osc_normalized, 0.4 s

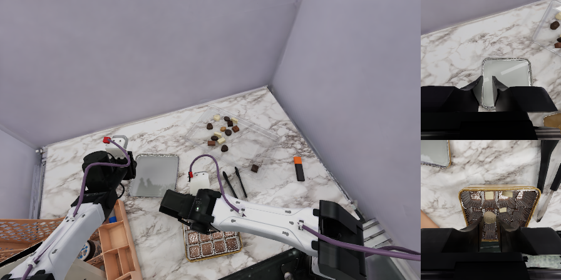R 247 -22 80, 33 -5 -94, -17 -99 -1, 30. L 516 169 97, 80 -29 -53, -35 -94 0, 26. Camera 125 -10 756, 50 -17 -85, -34 -94 -1

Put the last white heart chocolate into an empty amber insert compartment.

[-0.001, -0.003, -0.004, 0.000, 0.000, 0.000, 1.00, 0.000, 0.000, 0.000, 0.000, 0.000, 0.000, 0.39]
